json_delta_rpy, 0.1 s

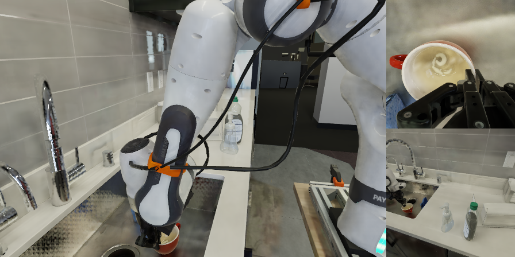R 527 19 -113, -4 -18 -98, 19 97 -18, 6. Camera 287 548 427, 23 -93 -30, -97 -24 0

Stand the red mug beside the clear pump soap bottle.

{"arm": {"position": {"x": -0.2, "y": 0.0, "z": 6.4}, "grip": 0.00}}
